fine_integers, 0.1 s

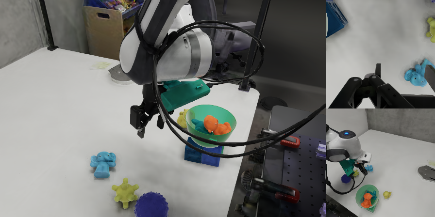R 505 9 153, 13 8 -99, 42 90 13, 68. Camera 259 519 640, 31 -75 -59, -93 -38 0
50465,921,15277,6561,29498,1570,6793

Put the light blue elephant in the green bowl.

54797,3433,13961,9260,29266,931,6809
